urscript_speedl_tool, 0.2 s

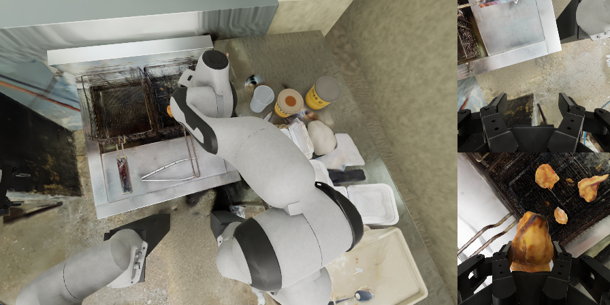R -11 755 356, -13 99 2, 41 4 91, 48. L -495 639 27, 1 100 0, 1 0 -100, 66. Camera 965, 15 96 23, 99 -15 0

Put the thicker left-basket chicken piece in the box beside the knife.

speedl(in_tool([-0.228, 0.057, -0.020, 0.05, -0.09, -0.30]), a=5) # right
rq_move(111) # right
speedl(in_tool([0.000, 0.000, 0.000, 0.00, 0.00, 0.00]), a=5) # left
rq_move(56) # left
